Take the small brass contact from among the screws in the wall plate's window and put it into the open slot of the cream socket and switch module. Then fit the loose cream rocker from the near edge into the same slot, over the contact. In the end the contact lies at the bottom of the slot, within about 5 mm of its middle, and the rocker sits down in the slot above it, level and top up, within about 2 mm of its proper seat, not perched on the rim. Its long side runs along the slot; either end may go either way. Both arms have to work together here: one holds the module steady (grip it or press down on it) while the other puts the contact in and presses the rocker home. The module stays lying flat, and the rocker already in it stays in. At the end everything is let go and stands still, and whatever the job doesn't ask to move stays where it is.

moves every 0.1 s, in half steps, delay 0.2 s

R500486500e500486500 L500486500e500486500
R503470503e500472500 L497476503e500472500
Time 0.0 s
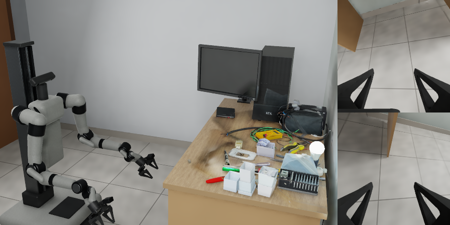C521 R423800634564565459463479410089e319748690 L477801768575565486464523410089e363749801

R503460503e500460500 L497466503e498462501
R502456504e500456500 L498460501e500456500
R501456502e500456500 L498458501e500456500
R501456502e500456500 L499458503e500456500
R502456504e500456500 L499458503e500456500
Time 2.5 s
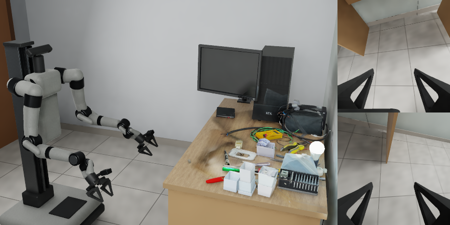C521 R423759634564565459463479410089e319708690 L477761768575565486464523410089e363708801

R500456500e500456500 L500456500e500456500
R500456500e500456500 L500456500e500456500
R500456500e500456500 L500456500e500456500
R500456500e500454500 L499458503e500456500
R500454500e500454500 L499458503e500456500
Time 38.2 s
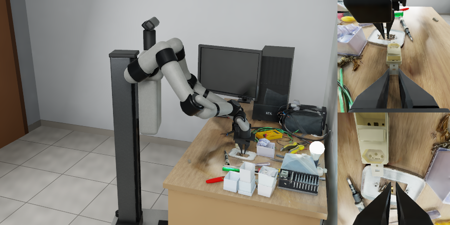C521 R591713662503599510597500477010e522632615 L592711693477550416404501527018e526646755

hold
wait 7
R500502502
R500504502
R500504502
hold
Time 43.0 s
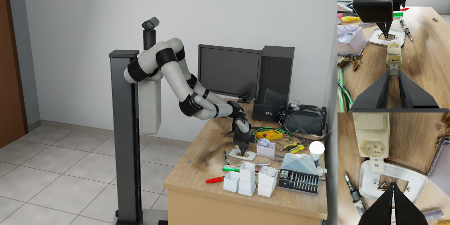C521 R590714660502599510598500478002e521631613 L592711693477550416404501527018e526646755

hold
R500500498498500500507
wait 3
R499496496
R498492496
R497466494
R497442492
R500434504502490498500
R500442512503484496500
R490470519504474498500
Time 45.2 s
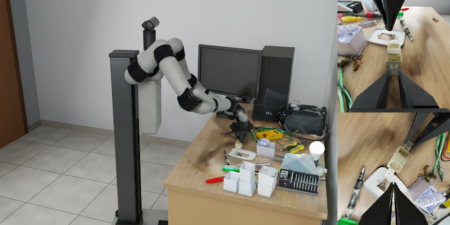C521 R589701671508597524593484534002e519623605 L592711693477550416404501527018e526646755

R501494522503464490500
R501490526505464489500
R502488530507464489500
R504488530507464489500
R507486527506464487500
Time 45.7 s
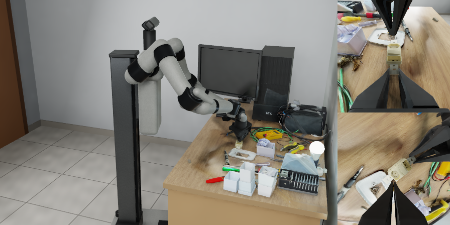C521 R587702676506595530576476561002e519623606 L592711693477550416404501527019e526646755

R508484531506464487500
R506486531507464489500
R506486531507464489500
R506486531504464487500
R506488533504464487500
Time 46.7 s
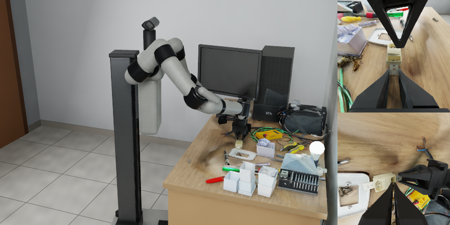C521 R587701687500591541527460588002e526624615 L592711693477550416404501527019e526646755

R503506512
R500506512502496498500
R499502510
R501496508
R503494508
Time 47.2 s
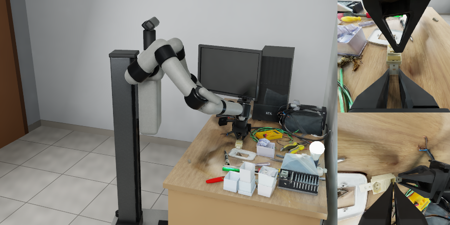C521 R588703687501591541525460588002e526625617 L592711693477550416404501527019e526646755

R501494508
R501494508
R501494506
R502496502
hold
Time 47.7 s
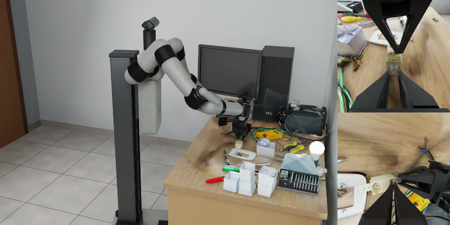C521 R588703688501591541525460588002e527625617 L592711693477550416404501527019e526646755

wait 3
R500504500
R498510500
R498512500
R496516499
R496514499
R496508500
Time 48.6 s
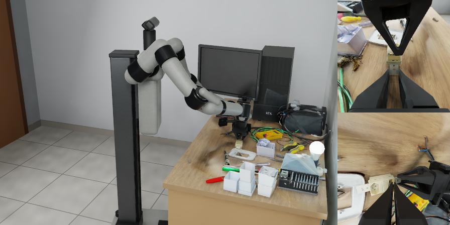C521 R588704688501591541524460588002e527626618 L592711693477550416404501527019e526646755

hold
hold
hold
R498502500500500502514
R498502500500500502508
hold
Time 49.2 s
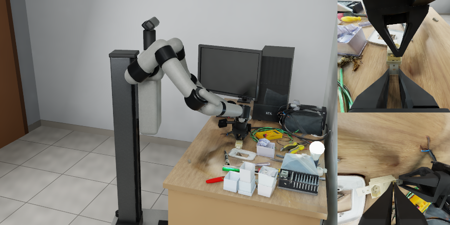C521 R588706688501591541524460588004e527627618 L592711693477550416404501527019e526646755

hold
hold
hold
hold
hold
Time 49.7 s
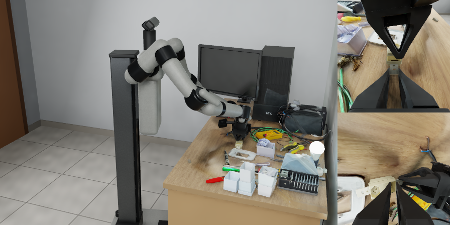C521 R588706688501591542524459588011e527626618 L592711693477550416404501527019e526646755

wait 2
R494470487
R489440477
R469450460492494503505
R454476451487490508505
R442496453487488512500
R438500455487488512506
R438496455487488512506
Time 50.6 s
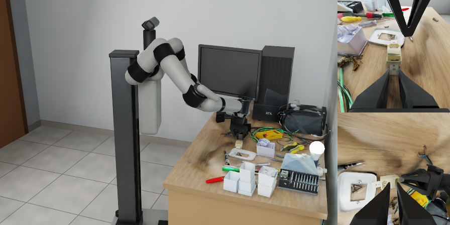C521 R581698682495592539523463590014e524620610 L592711693477550416404501527019e526646755

R440494457487486512500
R440498457487488510507
R438498457487488510506
R438496457489488511500
R442496455489488511507
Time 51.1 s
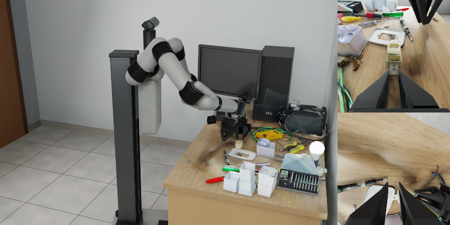C521 R565699672481594529516474595023e520616604 L592711693477550416404501527019e526646755

R438496455487488512507
R438496459487488512500
R438496459487486512506
R438494457489486511506
R438496459489488511500
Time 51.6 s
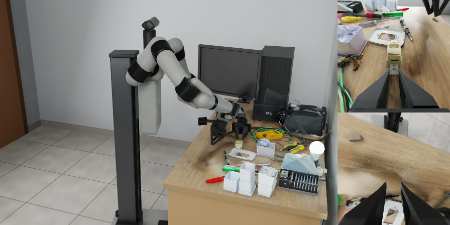C521 R550699662469593518509484598031e516611599 L592711693477550416404501527019e526646755

R440496455487488512507
R438496455487488512506
R440494459489488511500
R445500463491490509506
R454506469491490509506
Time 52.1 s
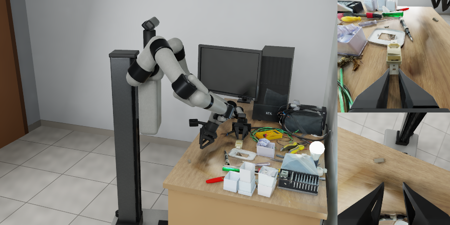C521 R535699652458591505499494600039e512607596 L592711693477550416404501527019e526646755

R460508473493492507500
R467506478495494505500
R475504481495496505500
R483510490496496502500
R489514495
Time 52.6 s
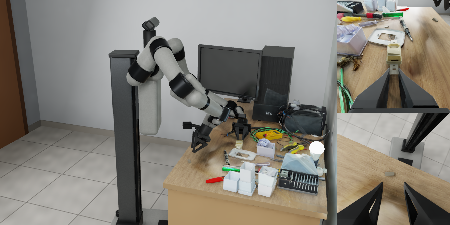C521 R526701646453588498494499600044e510606594 L592711693477550416404501527019e526646755

R490516499
R492516501
R494516501
R494514503
R497510504
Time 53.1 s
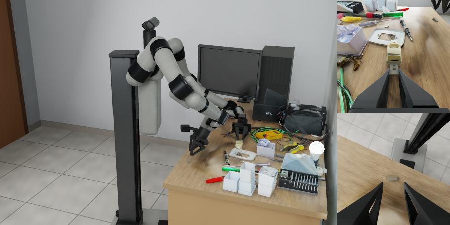C521 R523704644452588495492501600044e509608594 L592711693477550416404501527019e526646755

R501504506
R503500506
R505498505
R503498506
R503498506
R500498504
hold
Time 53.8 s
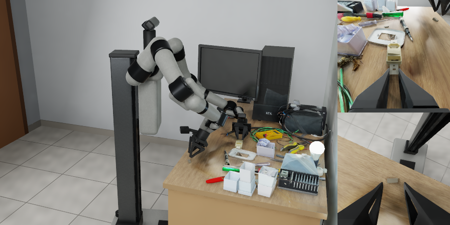C521 R523706644452587496492501600044e509609594 L592711693477550416404501527019e526646755

hold
R494508497500498500500
R489516495500496500500
R485516496
R488514500500496502500
R492514497
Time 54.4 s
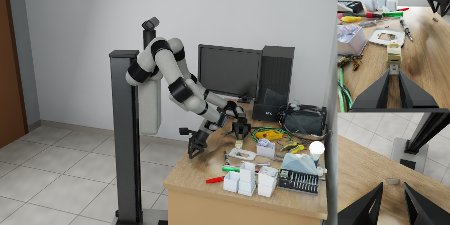C521 R522708644452588495491501600044e509610594 L592711693477550416404501527019e526646755

R494514497
R496508499
R498508500
R500512502
R498512500
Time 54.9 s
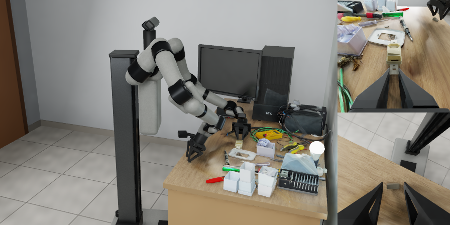C521 R521711643452588494490501599044e509613595 L592711693477550416404501527019e526646755

R496506500
hold
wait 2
R500498500502498500495
R500498500502498500495
R498498500500500500492
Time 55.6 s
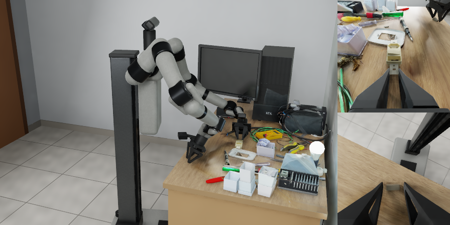C521 R520713643452588494489501599044e509614595 L592711693477550416404501527019e526646755

R498500500500500500492
R498500500500500500492
R498498500500500500492
R500498498500500500492
R500500498498500500492
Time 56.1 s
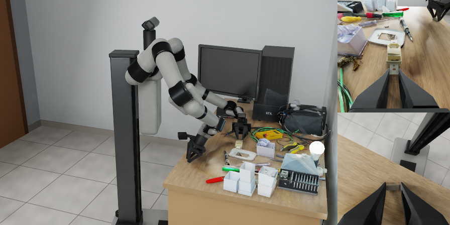C521 R520713643452588495489500599030e509614595 L592711693477550416404501527019e526646755

R500498500500500500492
R500498500500500500495
R500498498500500500506
hold
hold
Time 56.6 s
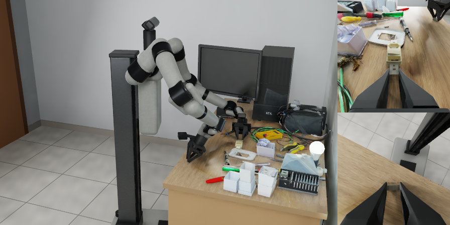C521 R520713643452588495489500599027e509614595 L592711693477550416404501527019e526646755

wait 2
R502464502
R504430501
R525428509500510500500
R542448515500522498500
R545474523502532500500
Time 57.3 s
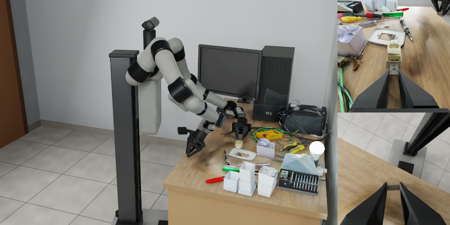C521 R521705645451587497490498600027e509610594 L592711693477550416404501527019e526646755

R548486526504538501500
R554492528504540501500
R551494534506540501500
R549496536508538501500
R547496540508538503500
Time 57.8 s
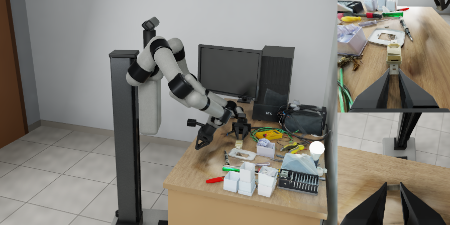C521 R532700651452587513520496598027e509606594 L592711693477550416404501527019e526646755

R547496538508540503500
R547494540508540503500
R547494538508538503500
R549496536508538501500
R549496538508538501500
